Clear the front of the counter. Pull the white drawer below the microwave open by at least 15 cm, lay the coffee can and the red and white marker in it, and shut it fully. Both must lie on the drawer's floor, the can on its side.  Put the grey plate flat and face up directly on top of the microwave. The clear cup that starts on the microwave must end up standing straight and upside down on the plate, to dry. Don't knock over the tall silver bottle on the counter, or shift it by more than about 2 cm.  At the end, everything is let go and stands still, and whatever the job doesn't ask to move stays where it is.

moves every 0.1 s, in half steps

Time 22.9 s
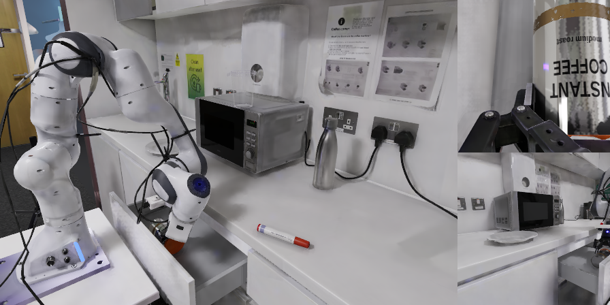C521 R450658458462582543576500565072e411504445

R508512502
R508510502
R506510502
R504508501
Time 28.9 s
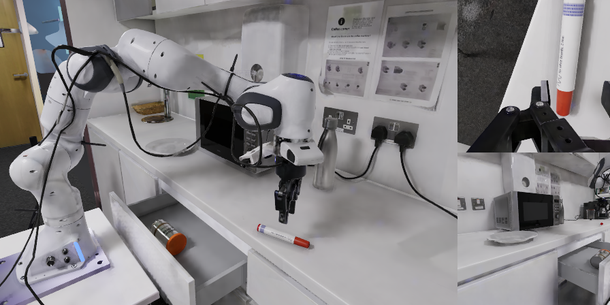C521 R539604405500600499551501586049e425514439

R484586510
R486580510
R487568509
R491550510504506501500
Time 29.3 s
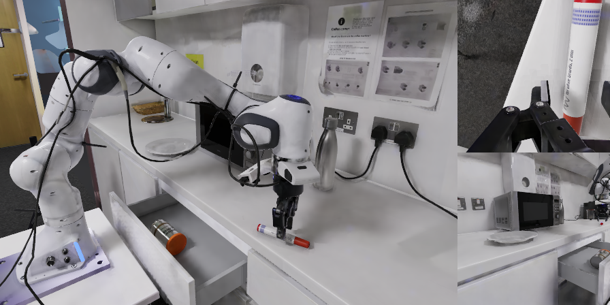C521 R538615405499600498551502586049e427516440

R490538512504506499500
R492524512504506499500
R493514515505506497500
R493506515505506497500
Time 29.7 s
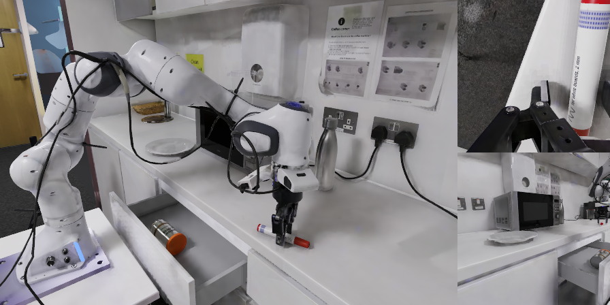C521 R538619405499600497551503586049e428517440

R493504515505504497500
R493504515506506500500
R491504516506506500500
R493502515506506500500
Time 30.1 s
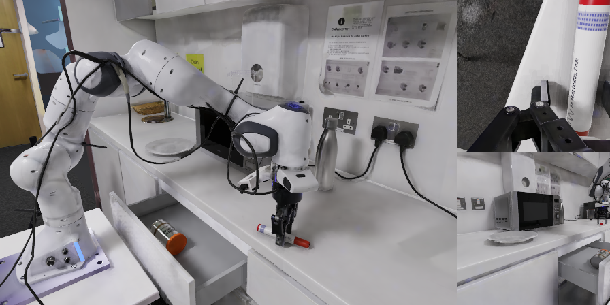C521 R538619405499600498551502586049e428517440

R494500513
R495496509
R496494505
R496494501
